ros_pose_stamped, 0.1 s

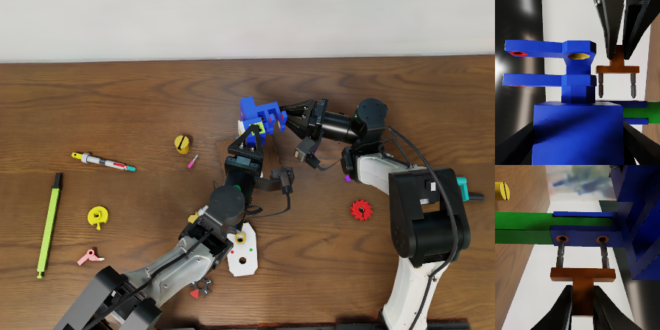R 468 -45 199, 29 96 1, 0 -1 100, 15. L 389 20 247, 96 -29 1, 1 1 -100, 52. Camera 50 42 932, 38 -1 -93, -3 -100 0
right_pose: {position: {x: 0.4677, y: -0.0451, z: 0.1985}, orientation: {x: 0.104, y: 0.697, z: 0.702, w: 0.103}}
right_gripper: {position: 0.0152}
left_pose: {position: {x: 0.3890, y: 0.0197, z: 0.2467}, orientation: {x: -0.417, y: 0.568, z: -0.566, w: 0.427}}
left_gripper: {position: 0.0520}

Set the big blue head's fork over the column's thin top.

right_pose: {position: {x: 0.4666, y: -0.0418, z: 0.1988}, orientation: {x: 0.103, y: 0.697, z: 0.702, w: 0.103}}
right_gripper: {position: 0.0000}
left_pose: {position: {x: 0.3891, y: 0.0197, z: 0.2468}, orientation: {x: -0.418, y: 0.568, z: -0.566, w: 0.428}}
left_gripper: {position: 0.0112}
